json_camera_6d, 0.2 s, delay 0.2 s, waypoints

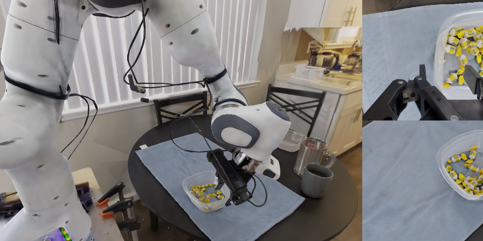R 139 246 667, -27 79 56, -41 -62 67, 55. Camera 582, 1 -92 -40
{"arm": {"position": [0.139, 0.246, 0.667], "rotation": [-0.870, 0.055, -0.489, -0.415, -0.616, 0.669], "gripper": 0.055}}

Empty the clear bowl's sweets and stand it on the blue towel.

{"arm": {"position": [0.135, 0.277, 0.687], "rotation": [-0.872, 0.050, -0.487, -0.411, -0.614, 0.674], "gripper": 0.048}}
